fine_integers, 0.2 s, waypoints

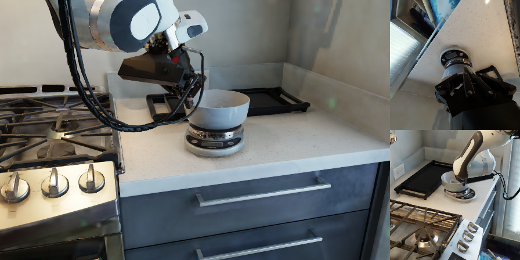R 681 -210 129, 45 -17 -87, 33 94 -1, 1. Camera -89 -389 369, 91 19 -36, 21 -98 0
68092,-21025,12922,4406,26043,-1325,137

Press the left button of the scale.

67785,-20978,8033,4439,26354,-1133,0
